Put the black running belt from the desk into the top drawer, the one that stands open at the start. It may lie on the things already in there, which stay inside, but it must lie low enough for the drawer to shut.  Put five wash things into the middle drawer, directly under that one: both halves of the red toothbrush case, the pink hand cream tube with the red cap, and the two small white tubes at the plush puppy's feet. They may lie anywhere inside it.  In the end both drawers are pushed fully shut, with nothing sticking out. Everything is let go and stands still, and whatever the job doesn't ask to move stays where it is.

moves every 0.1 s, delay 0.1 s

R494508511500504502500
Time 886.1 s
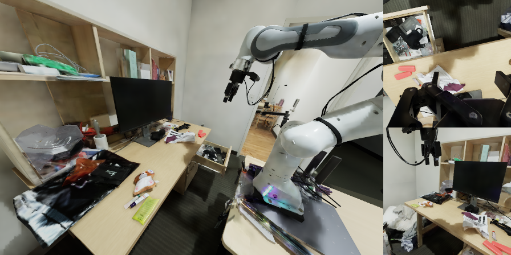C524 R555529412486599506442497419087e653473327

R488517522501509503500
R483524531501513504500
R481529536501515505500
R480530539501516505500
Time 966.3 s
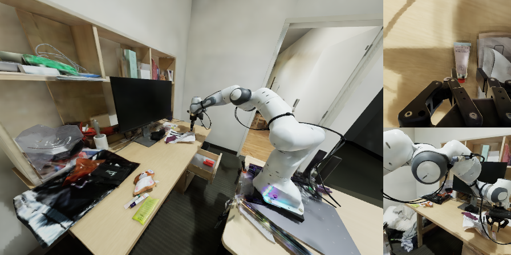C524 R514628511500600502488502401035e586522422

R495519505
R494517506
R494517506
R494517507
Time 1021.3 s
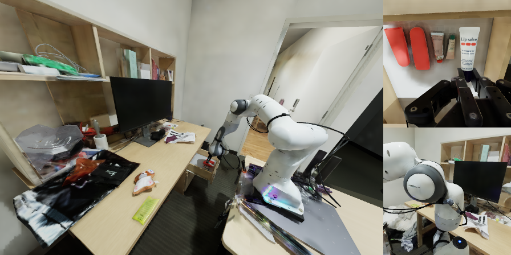C524 R564699469485598510454502411016e596537428

R484546503495497505490
R484540502496497504490
R485529502496497504490
R487524501497497504490
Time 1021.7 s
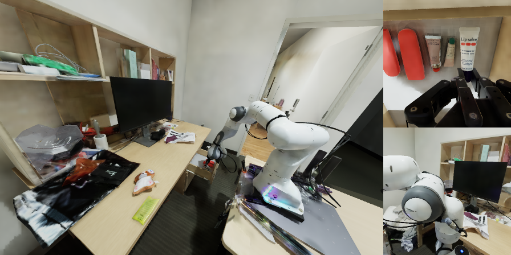C524 R563711470483598507454498411016e599549429

R488520500497497503490
R490518498497497503490
R491514497498497503490
R491513497498497503490
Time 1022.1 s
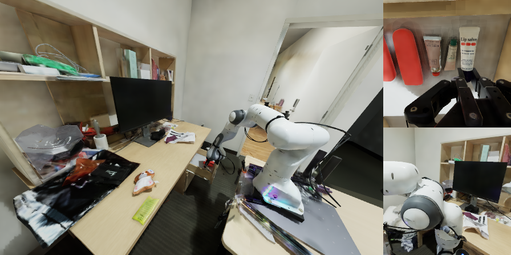C524 R562716471483598506454497411016e600555429

R491512496498497503490
R491513497498497503490
R491513496497497502490
R491511496497497502490
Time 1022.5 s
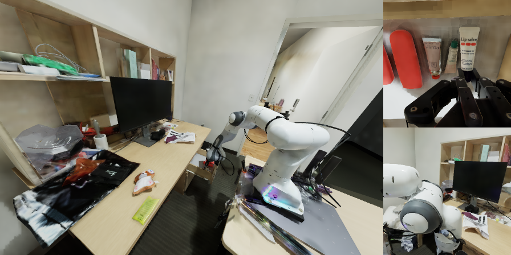C524 R562719471482598506455498411016e600558428

R491509496497497502490
R491506496498497503490
R491505495498497503514
R491504495498497502509
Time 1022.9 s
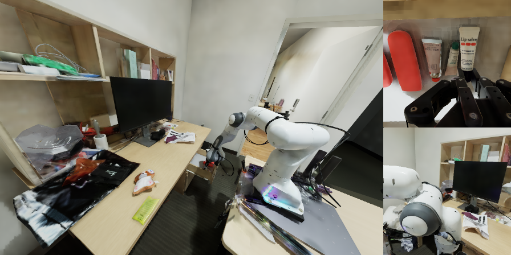C524 R562720471482598506455497411016e600560428

R491504495498498502509
R493503496498498502500
R496502498
R499502499
